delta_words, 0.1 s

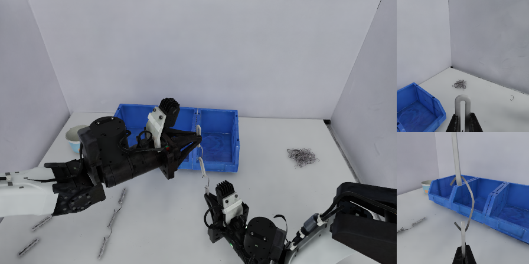R 36 557 398, -54 2 84, 84 -2 54, 3. L -4 374 418, 84 4 55, 55 0 -84, 12. Camera 706, 1 65 76, 100 -2 0

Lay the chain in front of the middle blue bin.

R right 9 up 3 near 16 tipnear 2 close 3 L left 21 down 19 away 13 tipnear 5 ccw 2 close 4
